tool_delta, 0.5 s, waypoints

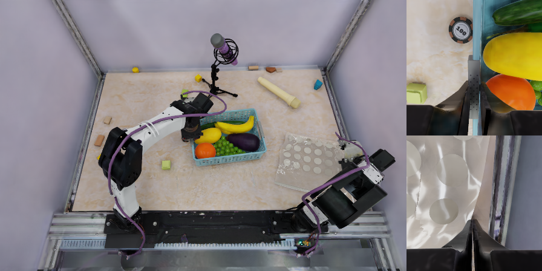R 541 943 321, 24 87 43, 96 -28 3, 0. L -75 876 478, -9 93 37, 99 3 14, 12. Camera 964, -3 87 48, 100 3 0

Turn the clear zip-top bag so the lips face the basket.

R500450486500498503500 L533440510499504511488
